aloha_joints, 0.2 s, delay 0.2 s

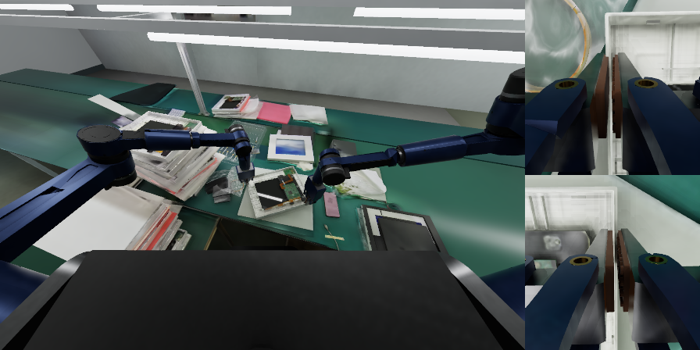R joints -16 54 -103 -104 -67 -24, 380 -223 52, 3 -1 -100, -96 -29 -2, 2. L joints 7 85 -54 103 -67 95, 506 92 53, 26 7 -96, 29 -96 1, 2. Torso joints 46. Base. Camera 21 -1 721, 63 1 -78, 0 -100 -1
[0.118, 1.486, -0.949, 1.804, -1.174, 1.650, 0.03, -0.283, 0.945, -1.804, -1.822, -1.171, -0.424, 0.03, 0.046, 0.000, 0.000, 0.000]

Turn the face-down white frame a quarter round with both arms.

[0.117, 1.485, -0.999, 1.817, -1.220, 1.470, 0.00, -0.275, 0.927, -1.759, -1.789, -1.155, -0.623, 0.00, 0.046, 0.000, 0.000, 0.000]
